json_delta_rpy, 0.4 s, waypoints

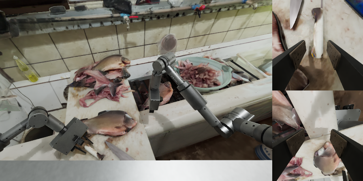R 482 -93 127, 0 0 -100, -100 5 0, 54. L 283 262 40, -18 -45 -88, -87 49 -7, 44. Base. Camera 86 0 716, 67 0 -75, 0 -100 0

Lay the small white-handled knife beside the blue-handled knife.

{"right": {"position": {"x": 0.2, "y": 0.0, "z": 0.0}, "grip": 0.70}, "left": {"position": {"x": -6.8, "y": 44.3, "z": 48.2}, "rotation": {"roll": -0.4, "pitch": -0.2, "yaw": 0.0}, "grip": 0.56}}
